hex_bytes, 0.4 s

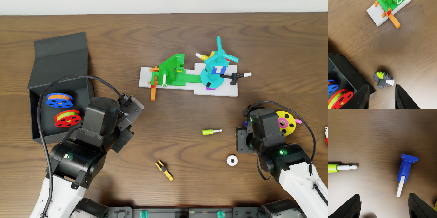R 235 820 207, -6 88 47, 100 2 9, 46. L -129 692 215, 12 79 60, 76 31 -58, 24. Camera 915, -2 94 33, 100 2 0

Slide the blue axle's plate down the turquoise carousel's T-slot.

6BC8A889D7019169BA7EC6746AF7298167765A6BCF
